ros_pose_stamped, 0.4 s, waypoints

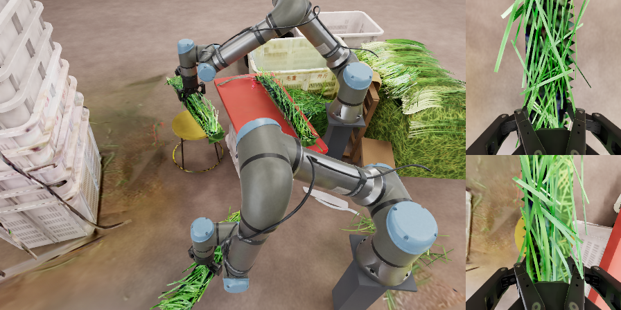R 742 -414 392, -1 -1 -100, -82 -57 1, 74. L 563 324 142, 0 0 -100, -90 44 0, 75. Camera 406 787 1291, 8 -69 -72, -99 -11 0
right_pose: {position: {x: 0.7423, y: -0.4143, z: 0.3915}, orientation: {x: 0.887, y: -0.462, z: -0.003, w: 0.005}}
right_gripper: {position: 0.0744}
left_pose: {position: {x: 0.5632, y: 0.3244, z: 0.1417}, orientation: {x: 0.528, y: -0.849, z: 0.001, w: 0.001}}
left_gripper: {position: 0.0751}

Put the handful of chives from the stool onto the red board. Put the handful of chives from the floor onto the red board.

right_pose: {position: {x: 0.7439, y: -0.4142, z: 0.4359}, orientation: {x: 0.887, y: -0.462, z: 0.000, w: 0.003}}
right_gripper: {position: 0.0736}
left_pose: {position: {x: 0.5650, y: 0.3262, z: 0.1839}, orientation: {x: 0.528, y: -0.849, z: 0.001, w: -0.001}}
left_gripper: {position: 0.0746}
